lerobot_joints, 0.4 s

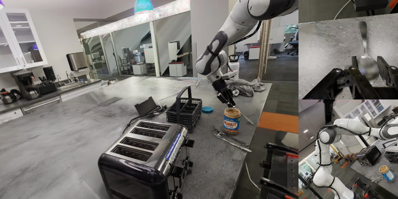R joints -25 39 -12 -97 -7 105 -24, 403 -350 84, -54 10 -83, 17 98 1, 37. Camera 222 571 502, 62 -70 -35, -77 -62 -14
{"j1.pos": -24.8, "j2.pos": 38.9, "j3.pos": -12.0, "j4.pos": -96.9, "j5.pos": -6.7, "j6.pos": 105.4, "j7.pos": -23.7, "grip.pos": 42}

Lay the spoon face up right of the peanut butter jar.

{"j1.pos": -25.1, "j2.pos": 46.9, "j3.pos": -11.5, "j4.pos": -88.5, "j5.pos": -6.2, "j6.pos": 102.9, "j7.pos": -23.6, "grip.pos": 0}
